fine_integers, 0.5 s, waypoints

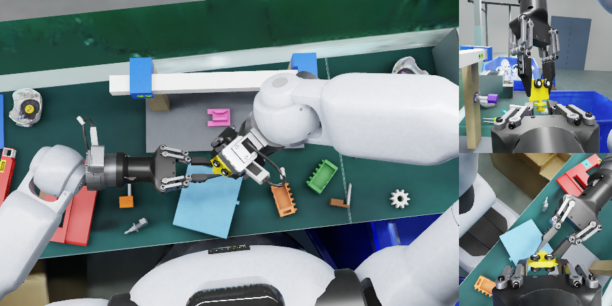R 266 -5 269, -9 35 -93, 78 61 16, 46. L 263 7 248, -9 -99 -15, -99 7 12, 22. Camera 120 -3 1273, 17 -2 -99, -11 -99 0
26612,-496,26879,-12258,-26000,-4198,4559,26333,710,24780,13108,-12707,9919,2206

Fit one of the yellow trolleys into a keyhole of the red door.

26644,-446,26891,-12264,-26006,-4200,0,26436,1282,24907,13049,-12669,9953,3412
